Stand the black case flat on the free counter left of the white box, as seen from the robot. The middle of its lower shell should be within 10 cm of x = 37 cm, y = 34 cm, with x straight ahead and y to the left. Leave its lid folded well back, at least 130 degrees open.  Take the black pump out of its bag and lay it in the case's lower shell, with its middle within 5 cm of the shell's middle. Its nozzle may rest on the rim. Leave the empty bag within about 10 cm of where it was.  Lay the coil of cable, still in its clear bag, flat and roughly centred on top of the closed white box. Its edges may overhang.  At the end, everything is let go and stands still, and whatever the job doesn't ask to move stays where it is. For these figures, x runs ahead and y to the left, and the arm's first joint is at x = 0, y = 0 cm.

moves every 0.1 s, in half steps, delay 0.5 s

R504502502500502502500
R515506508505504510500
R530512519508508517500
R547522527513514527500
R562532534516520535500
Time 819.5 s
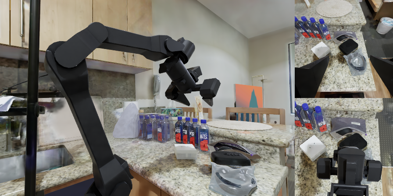C499 R550506386559566547562500422087

R574546534516524541500
R580556536519526544500
R586566533521530548500
R589576529521532550500
R587586521519532550500
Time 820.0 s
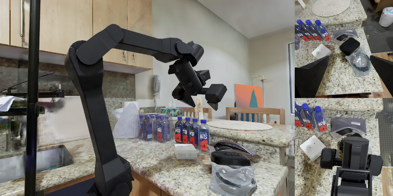C499 R557510390553571546555513417087

R580592514517534548500
R571588509517532545500
R561582504516530539500
R548570501513524533500
R534558498509518525500
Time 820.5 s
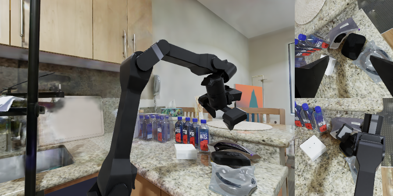C499 R575524397537581547524540412087

R522532498505512514500
R508512501503506506500
hold
hold
hold
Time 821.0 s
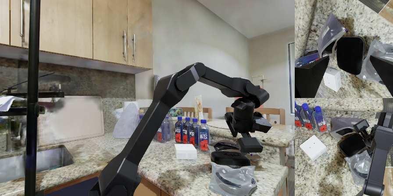C499 R592548398518585549480553417087

hold
R502508502500498498500
R502520504500498496500
R503524506500498496500
R505524506501500494500
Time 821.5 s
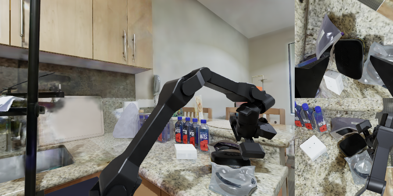C499 R594551398517585550475553419087

R506522503501498494500
R504524504
R505522506500498496500
R503524508
R503522510
R503520512
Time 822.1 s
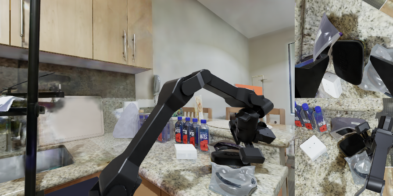C499 R594556400519584551477554419087

R503504514
R503496514
R505486512
R503484510
R501480510
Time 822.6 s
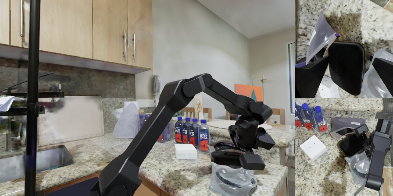C499 R595561401520583551480555419087

R501476506502500498500
R501472506
R501472506504502498500
R503470510
R505472510504502496500
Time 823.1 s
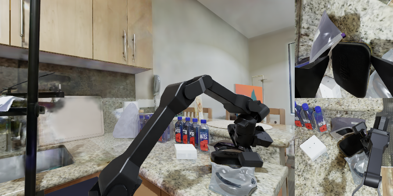C499 R596559404520584551480555419087

R503472512502502496500
R503474512502502496500
R503474512502502496500
R503478514502502496500
R504476516
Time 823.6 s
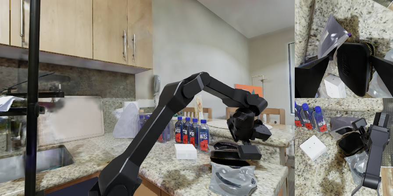C499 R596553406522582552480557420087

R504474518504500498500
R504480518504500500485
R504484518504500500485
R504486518502500500483
R504492516500500500493
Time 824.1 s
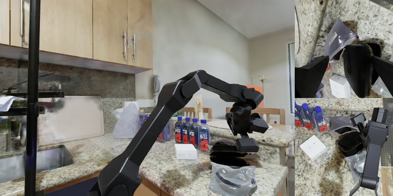C499 R598547409526581553480558421087

R503494514500500500492
R501496510500500500509
R500492498500500500495
R497490490
R498488484
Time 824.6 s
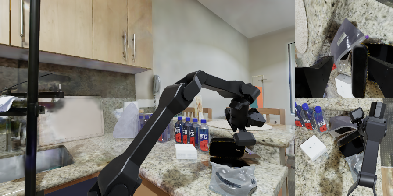C499 R599543413527579555481560423057

R496486484
R494488485
R496488484
R499492492
R500498496
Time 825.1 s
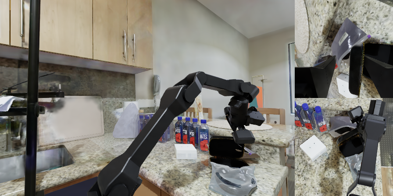C499 R599541414526579555480560423056

hold
hold
hold
hold
R501504492495490490490
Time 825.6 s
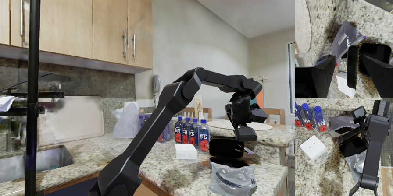C499 R598538411526579555480560423056

R501508486490478485490
R502510480490470481493
R504510477490470481500
R502514480488472483492
R502512482488472481500
R502512482488472481492
R502516484488472481500
R501518486488472481495
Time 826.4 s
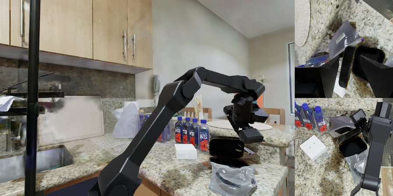C499 R598540408525580555498557418039

R499522486488472483500
R501522488488470483500
R503520488488472481500
R501520492488472481500
R501524492488470483500
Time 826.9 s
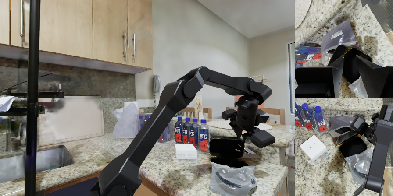C499 R598543403523581554528548417028

R503524490488470483500
R501526490488472483500
R501526490490472483500
R501522490490470481500
R501524492490470481500
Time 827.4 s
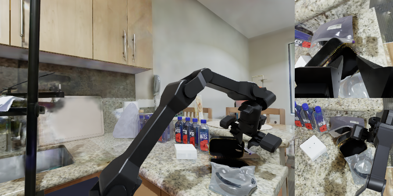C499 R598549400521582552555534424027

R501526492490470483500
R503524490488472483500
R501524490488472483500
R503526492490474483500
R504530496490476485500
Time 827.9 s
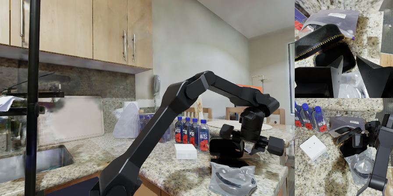C499 R598555398520584551577519439027

R504528504493484491500
R505526510495490494500
R507524513
R507524513
R507524513
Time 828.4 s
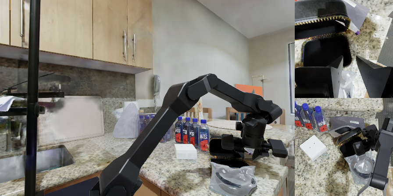C499 R598561396519585549592503460027

R508524515
R505518514
R505512510
R503506506502500500473
R502502502500502500473
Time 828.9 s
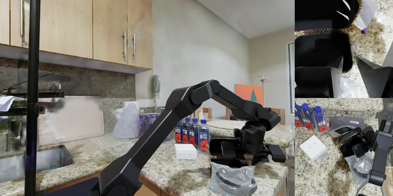C499 R599567398518586548594499466027

R500502500500502500486
hold
hold
hold
R500490498
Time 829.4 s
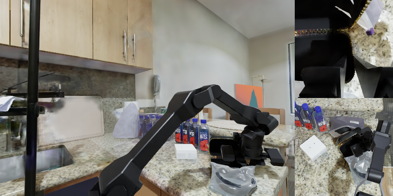C499 R600571401518585549594499466009

R498480496
R496474496
R496470496
R495470494
R495472494
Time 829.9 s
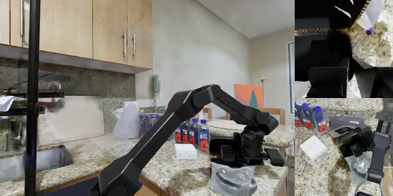C499 R600571400519585549594499466004

R493472495
R491474493
R487476491
R485478492
R483480492
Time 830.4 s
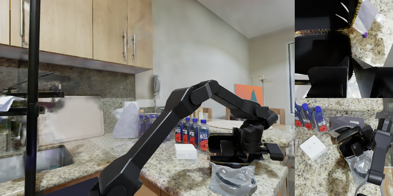C499 R599565399519586548594499465004

R485480492
R485480490
R485478490
R489486495
R496492498
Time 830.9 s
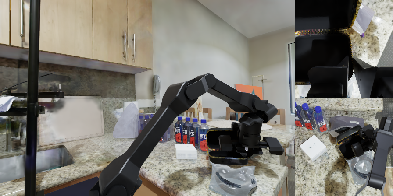C499 R597560397519586548594499465004

hold
hold
hold
R491498513
R471500545500496502496
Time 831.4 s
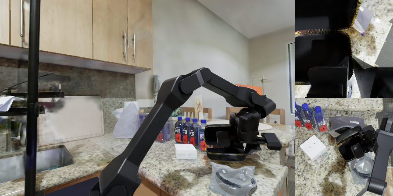C499 R594555395519586548594499465004

R439500587498494502496
R402500623496492502496
R372500642498492502496
R346500647500490502496
R324500639500492502496
R312496624502492502496
R308498603504492502496
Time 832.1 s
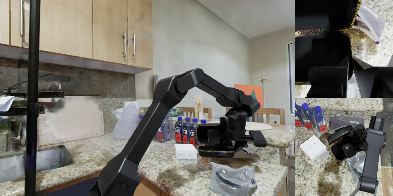C499 R585556407517586548595499468004

R319496577504492502496
R343496555504494502496
R379496535504496502496
R429498517
R474500505
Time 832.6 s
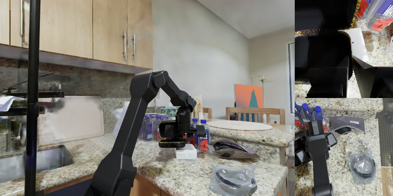C499 R544555440512587548597499476004

hold
hold
hold
hold
R500496502
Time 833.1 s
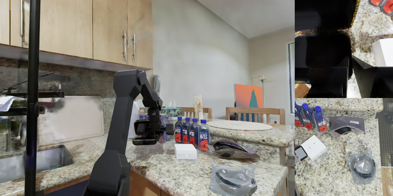C499 R514555451510586551598500481004

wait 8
R500510500
R502524500
R500528500
R500528500
R498528500
R500526502
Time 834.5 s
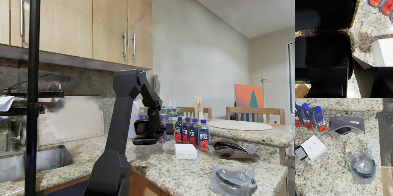C499 R514555451511585551598499480004

R500528500
R500528500
R500528500
R500530500
R498526500
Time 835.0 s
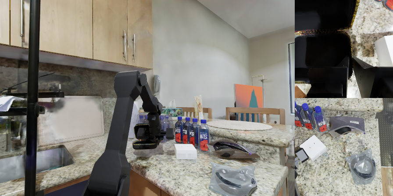C499 R514561451511585551598499480004

R500526500
R500520500
R500514500
R500508498500500502520
R500504500500500500520
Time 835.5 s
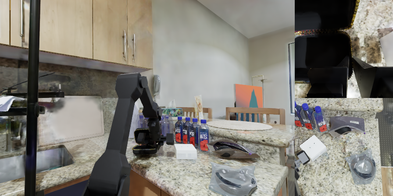C499 R514568451511585551598499480004

R500504498500500500518
hold
hold
hold
hold
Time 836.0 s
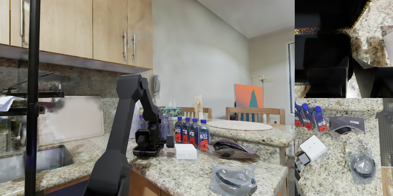C499 R514570451511585551598500480016

hold
R500490496
R497480492
R497474488
R497474488
R495474492502500500500
R495472494
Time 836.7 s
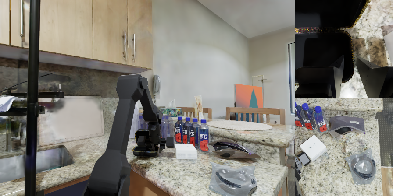C499 R514571451511585552598500480023

R492474503504500500500
R487476509504498500500
R485480514506498499500
R486480516
R488482517504498498500
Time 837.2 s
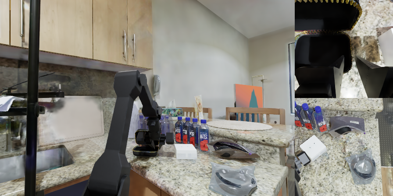C499 R513565449511585552598500480023

R488482521504496496500
R492482523503494494500
R492484523501492494500
R497484524501488490500
R499486526499484488500
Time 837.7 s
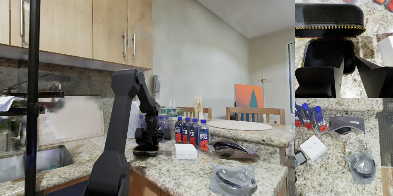C499 R510559451511583555598500481023

R501488526499482486500
R501490526499482486500
R499490526499482486500
R501488526497482486500
R503490526496480484500
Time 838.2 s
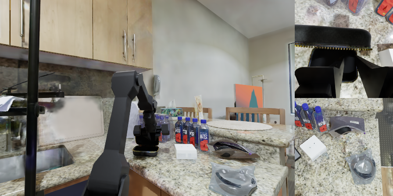C499 R509556457511581557599495488023

R503490526496478482500
R503492526496478482500
R505490526498478482500
R504494516499486488500
R503494514499488490500
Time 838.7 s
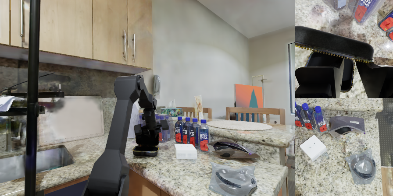C499 R509553464511581557599484505023

R502492516499486488500
R504492516499486488500
R504490518497482486500
R506484521497480486500
R504480524498480484500
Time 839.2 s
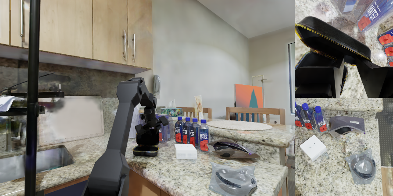C499 R510552469511581557593472522023

R504482522498480484500
R504482522498480484500
R504482522496480484500
R501488514497488490500
R500496504
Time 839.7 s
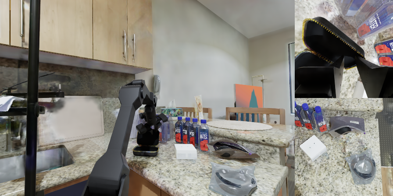C499 R511549474511582557586463536023

hold
hold
hold
hold
hold
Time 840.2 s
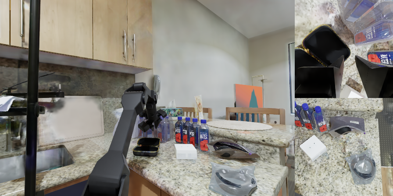C499 R512546478511582557575456549023

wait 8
R514500497502500498500
R553502484501500492500
R607504465501500486500
R653504440500500478500
R682506415499502472500
R694508391497502468500
R690506372494502466500
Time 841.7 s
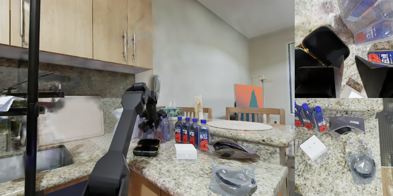C499 R514546478512581557575455549023

R672510357490502467500
R646510354489502467500
R617508367489502473500
R583504395492500479500
R545502435495500488500
